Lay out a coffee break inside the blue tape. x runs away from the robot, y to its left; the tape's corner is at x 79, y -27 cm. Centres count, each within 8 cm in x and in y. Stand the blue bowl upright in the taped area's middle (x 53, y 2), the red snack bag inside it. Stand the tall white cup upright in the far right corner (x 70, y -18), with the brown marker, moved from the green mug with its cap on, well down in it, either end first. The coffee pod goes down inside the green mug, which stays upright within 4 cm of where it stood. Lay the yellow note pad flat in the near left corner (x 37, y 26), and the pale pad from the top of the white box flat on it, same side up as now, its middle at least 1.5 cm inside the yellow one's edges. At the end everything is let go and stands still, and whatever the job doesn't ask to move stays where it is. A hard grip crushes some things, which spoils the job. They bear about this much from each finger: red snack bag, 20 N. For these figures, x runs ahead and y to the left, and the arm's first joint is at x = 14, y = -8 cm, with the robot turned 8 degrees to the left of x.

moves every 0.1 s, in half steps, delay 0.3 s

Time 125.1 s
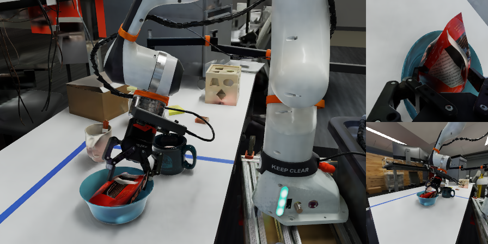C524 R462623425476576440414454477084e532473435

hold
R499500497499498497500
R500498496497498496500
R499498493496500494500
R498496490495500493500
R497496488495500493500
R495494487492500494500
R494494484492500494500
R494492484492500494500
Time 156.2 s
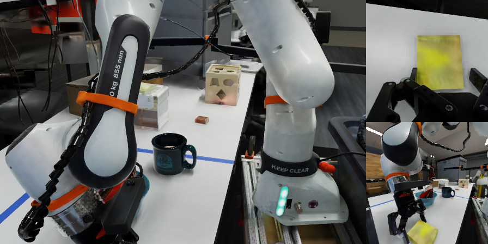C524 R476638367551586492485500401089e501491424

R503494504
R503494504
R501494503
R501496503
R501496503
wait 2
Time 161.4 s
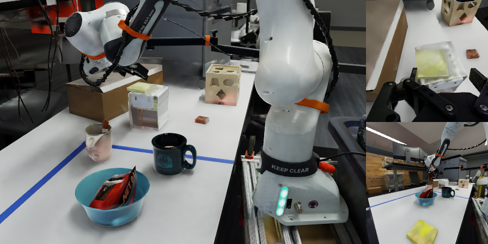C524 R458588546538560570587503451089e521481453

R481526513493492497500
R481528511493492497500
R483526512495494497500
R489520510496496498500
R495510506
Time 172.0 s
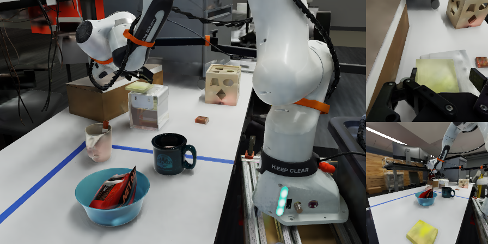C524 R461596560538561569588498453089e518486460

R486530515503496504500
R486526515503496504500
R486522515502496505500
R485518517504496506500
R483514516504496506500
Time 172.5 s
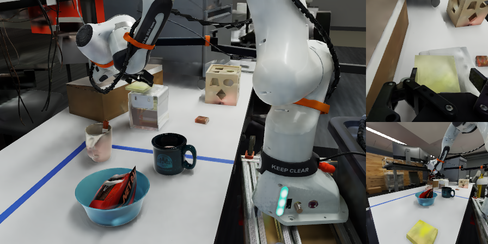C524 R462598560538562569588497453089e517487461

R485514517504496506500
R485514517504496506500
R489514515503498504500
R492510512
R494506508
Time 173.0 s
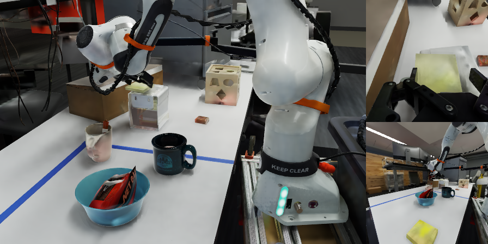C524 R461599560537562569589498454089e517487461

R493502505
R496500505
R496498503
hold
hold
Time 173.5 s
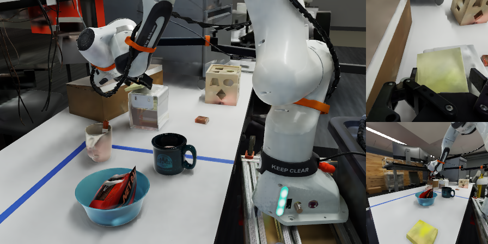C524 R460601561536562570589499455089e516489462

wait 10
R501494498
R500490500
R497488501
R495486502
R497488501
R500490500
R503496499
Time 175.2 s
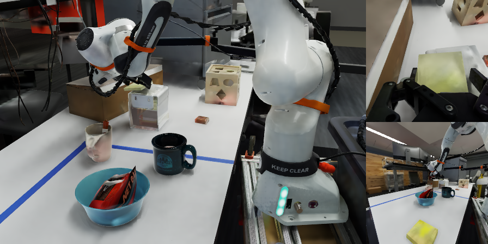C524 R459601562536561570589500455089e515489463

R504500497
R504504497
R504508497
R504508497
R504506497
R503504499
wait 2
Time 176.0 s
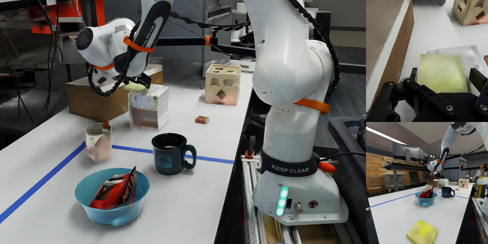C524 R459601562535561570589500455089e515489463

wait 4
R500502500
hold
R497502501500500500477
R497502501500500500477
R497502501500500500481
R499502502500500500488
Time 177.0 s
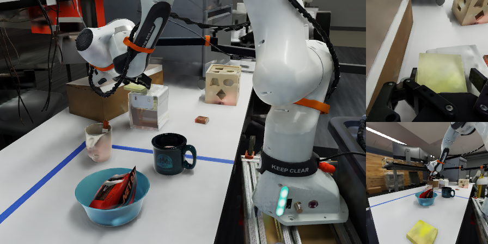C524 R459601562536562570589499455087e515489463

R499502502499500502488
R499502502499500502488
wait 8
R500482500
R498460499
R500444496
R503432490
R508442460500502500490
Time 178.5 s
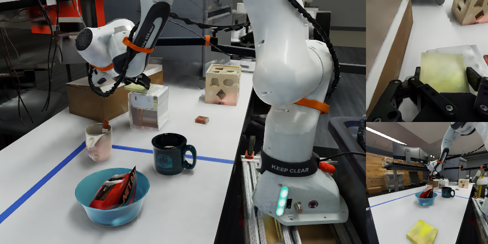C524 R459601562536562570589499454079e515489463

R512456428
R519474391500506500490
R524484365500508500490
R530488355500512500490
R535486353501514503490
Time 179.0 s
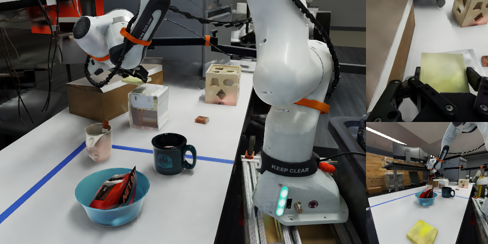C524 R457594561535563569589501454079e517487461

R539484354503516504490
R541482353503516504490
R545482337502520505490
R546480320502522505490
R549476310502526505490
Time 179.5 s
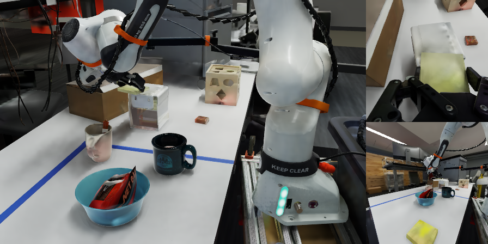C524 R457596536538567564586499450079e520481452

R549472309502528505490
R552466312504530506490
R555462316504532506490
R558458315504538506490
R560454314503540504490
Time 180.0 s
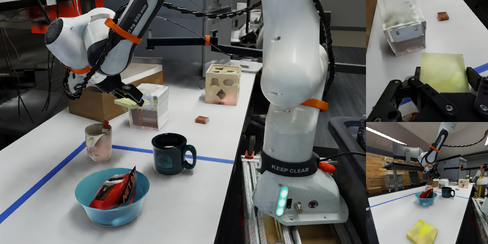C524 R460596503544571555579499438078e524477442

R560452314504544502490
R559452316504546502490
R559458316507550499490
R556460318508552497490
R551470318510552494490
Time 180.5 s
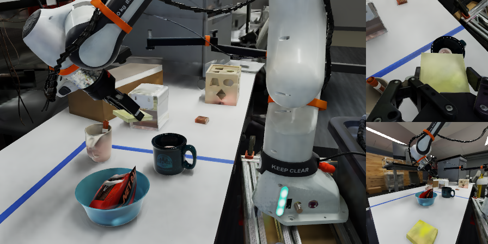C524 R465592466553575540562497422078e529474433

R547478318509552491490
R546496320510552489490
R543512323511550485490
R537530338513546482490
R534540354512540479490
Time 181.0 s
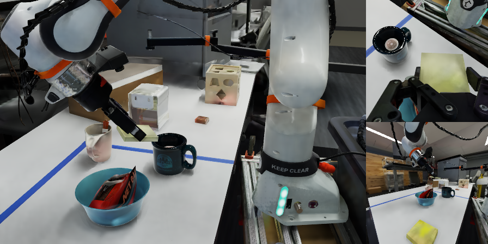C524 R472588432562576522538495408078e531473428

R529548374511534481490
R522552389512530484490
R516556397511526485490
R514558400513524486490
R515562403512522488490
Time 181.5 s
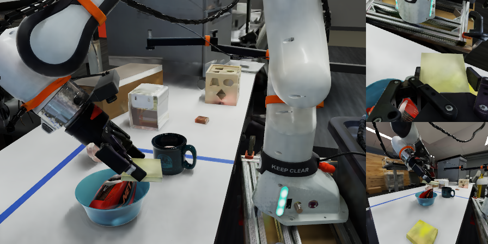C524 R478595398571570503510493401078e522476426

R514564405512522488490
R516568406511520487490
R515572408511520485490
R515562423512516488490
R511554439511512490490
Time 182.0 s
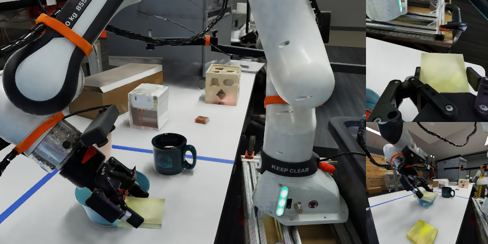C524 R479605381575566494497494400078e511482425

R509532462511508492490
R508512479509504495490
R508498493509502495490
R508492497510502498490
R512492499510502498490
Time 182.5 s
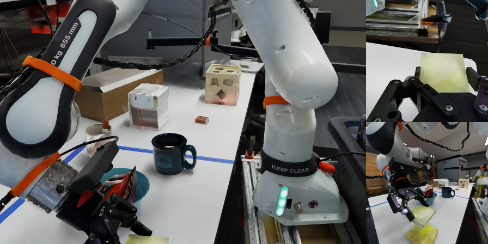C524 R481618367578562488488496401078e501491422

R513492500510502498490
R513492500508500497490
R512494503505498498490
R510494507
R508494511
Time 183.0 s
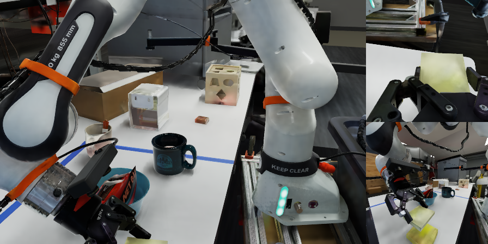C524 R480618366578562488486498401078e500492422

R506496512
R504498511
R503498508
R501498507
R500498504
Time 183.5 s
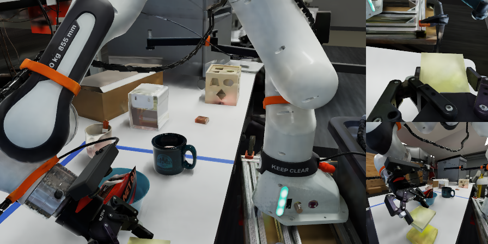C524 R481617366578561489487499401078e500492422

R500498504
hold
hold
hold
hold
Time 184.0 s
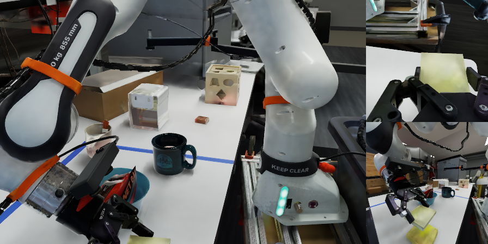C524 R482617366578561490488500401078e500492422

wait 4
R500522500
R500540500
R498560499
R495576496
R495578493
R494572490
R490560489
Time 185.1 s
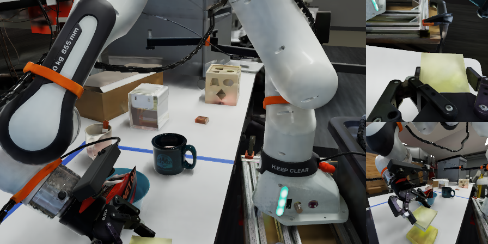C524 R482620368579561491487501401078e499493422

R488548488
R485540486
R485536486
R483530485
R485526486
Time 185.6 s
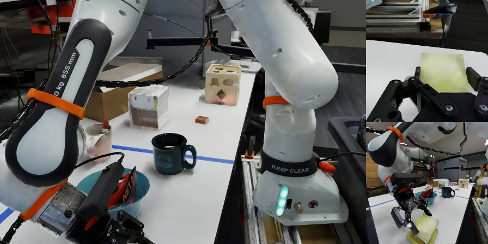C524 R484628369579560490487501401078e495497422

R484524488496500503514
R484522488496500503510
R484522488496500503510
R485522486
R488520488
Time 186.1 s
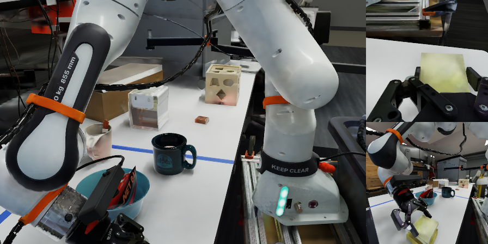C524 R483630368579560490487501401082e494498422

R494514490
R495508496
R496502498
hold
hold
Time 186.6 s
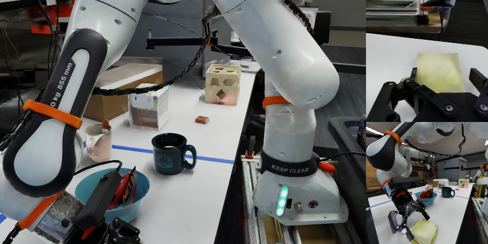C524 R482632367578561490487500401089e493500421

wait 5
R501484503
R500464504
R503428508
R506392512
R512358512
R515338511
R519354511
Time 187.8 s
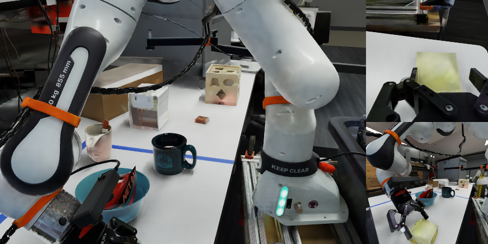C524 R480630367578562489487499401089e494499421

R523378511
R528420511
R532450513504502495500
R534470512505502494500
R534476512505502494500
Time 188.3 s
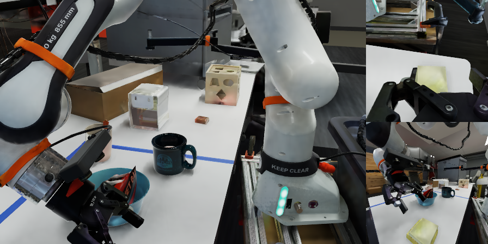C524 R478611367577563489488498401089e503490421

R534476512505502494500
R531476510505502494500
R526478510504504495500
R516482508505504498500
R509488504
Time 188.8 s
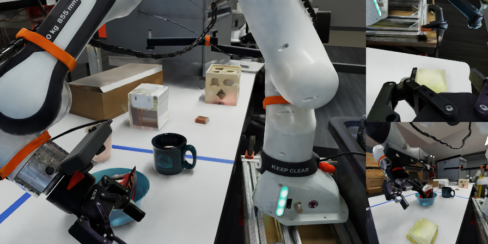C524 R479607367578562490488498401089e505488421

R504494502
hold
hold
R497504496
R496504498
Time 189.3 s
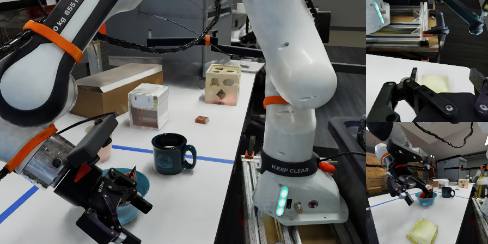C524 R482604368578561490487500401089e507485422

R496504498
R496504498
R496504498
R496504498
R496504498
R496504498
R496504498
R496502498
R495502497
R495500497
R495500497
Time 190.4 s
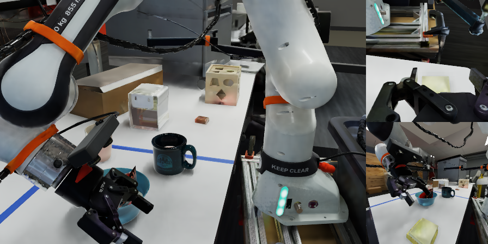C524 R482605368579561490487501401089e507485422

R496500498
hold
hold
hold
hold
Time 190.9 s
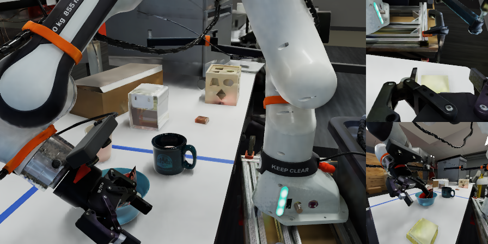C524 R482605368578561490487500401089e507486422

done
